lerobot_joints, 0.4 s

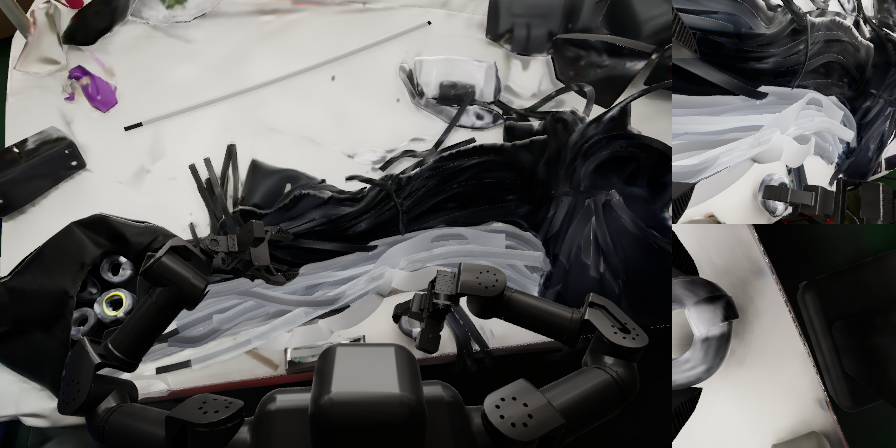R joints -62 -68 88 -124 21 -14 70, 268 -184 27, -13 15 -98, 33 94 10, 82. L joints -31 62 -29 -122 41 37 -52, 416 116 199, 12 -82 -56, -99 -14 0, 94. Camera 43 50 1207, 42 -3 -91, -4 -100 1
{"right_j1.pos": -62.4, "right_j2.pos": -67.7, "right_j3.pos": 88.3, "right_j4.pos": -123.8, "right_j5.pos": 20.9, "right_j6.pos": -14.2, "right_j7.pos": 70.0, "right_grip.pos": 86, "left_j1.pos": -30.8, "left_j2.pos": 62.2, "left_j3.pos": -28.8, "left_j4.pos": -121.6, "left_j5.pos": 41.2, "left_j6.pos": 37.4, "left_j7.pos": -51.9, "left_grip.pos": 99}

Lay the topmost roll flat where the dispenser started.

{"right_j1.pos": -61.4, "right_j2.pos": -66.8, "right_j3.pos": 89.0, "right_j4.pos": -122.1, "right_j5.pos": 22.4, "right_j6.pos": -14.4, "right_j7.pos": 68.5, "right_grip.pos": 48, "left_j1.pos": -30.8, "left_j2.pos": 62.2, "left_j3.pos": -28.8, "left_j4.pos": -121.6, "left_j5.pos": 41.2, "left_j6.pos": 37.4, "left_j7.pos": -51.9, "left_grip.pos": 99}
